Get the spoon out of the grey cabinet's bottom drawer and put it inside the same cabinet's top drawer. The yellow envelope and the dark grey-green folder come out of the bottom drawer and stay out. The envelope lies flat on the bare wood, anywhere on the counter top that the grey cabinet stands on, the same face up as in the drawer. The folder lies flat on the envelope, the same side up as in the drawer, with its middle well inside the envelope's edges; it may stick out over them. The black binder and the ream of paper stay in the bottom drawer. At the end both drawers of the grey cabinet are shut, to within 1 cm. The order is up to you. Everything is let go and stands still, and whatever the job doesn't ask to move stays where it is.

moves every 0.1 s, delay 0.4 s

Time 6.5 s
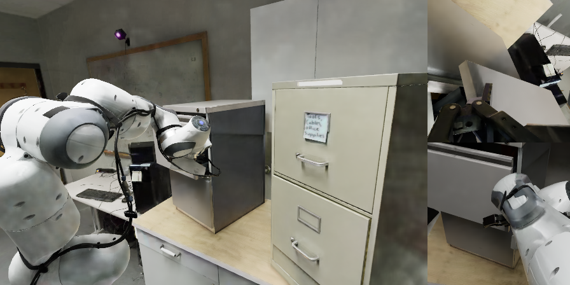C514 R458591495466569563407464490083e423516354

R513497509
R510496507
R508496506
R507495505
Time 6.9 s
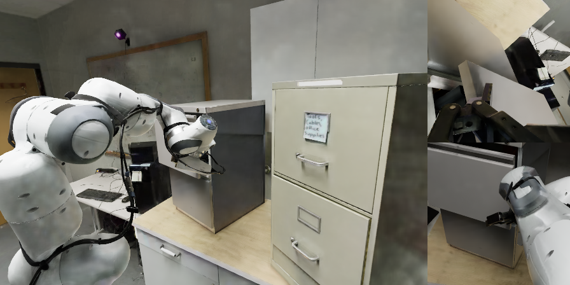C514 R461591496462570561408464484083e424516358

R507495505
R507495504
R507495504
R505495503
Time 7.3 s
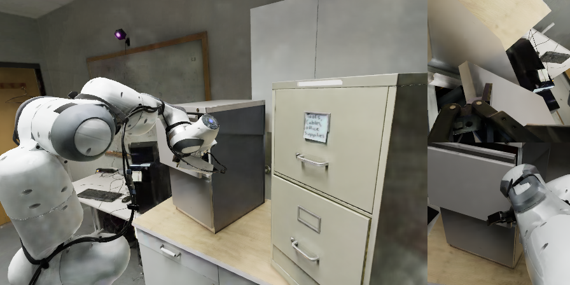C514 R462592497462570560408465483083e424516361

R503495502
R501496500
R500498499
R499500498
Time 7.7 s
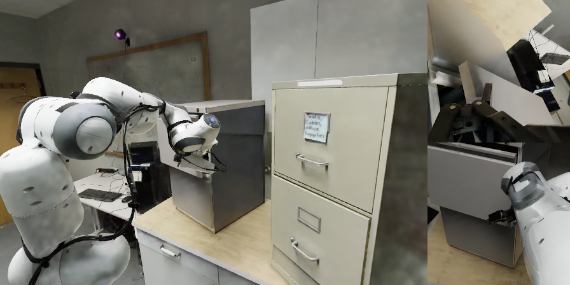C514 R463591498462571559408465483083e424516363

R499500498
R499500498
R499500498
R499500498
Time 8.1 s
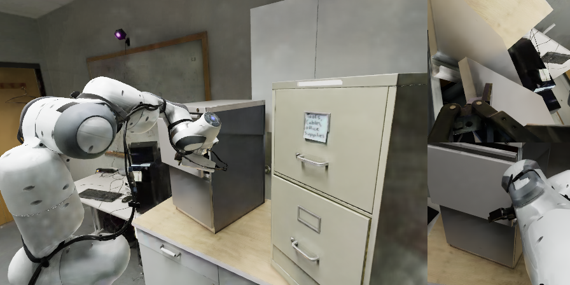C514 R464590499462571560408465482083e424516363

R499500498
R499500498
R499500498
R499500498
R499514492500496501500
R499528487500492501500
R499531486499492501500
R498542488498490501500
R495548491498489500500
R494542495498490500500
R495544498498490500500
R495544500498490501500
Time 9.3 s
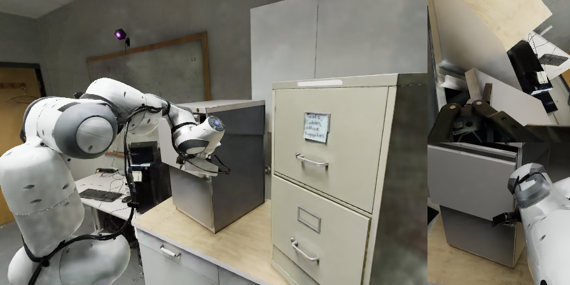C514 R466595496460570559409465479083e424516365

R499533504499492501500
R504521508499494500500
R508510512499496500500
R510504514499496500500
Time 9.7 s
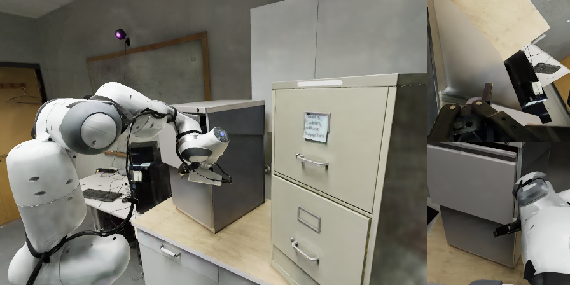C514 R466606495456570556410466472083e424516371

R510503514499496501500
R510505514498496501500
R510507514498497501500
R509508514498497500500
